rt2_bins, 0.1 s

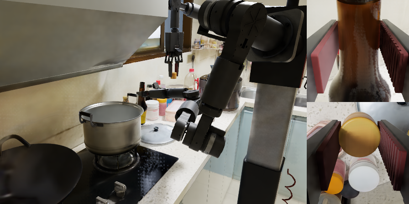R 437 16 297, 0 -1 -100, 36 93 -1, 32. L 561 142 194, 95 -21 -21, -23 -97 -8, 34. Camera -176 1043 529, 56 -77 -31, -81 -59 0

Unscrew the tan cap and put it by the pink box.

0 128 128 128 128 128 128 255 135 145 128 130 127 140 255
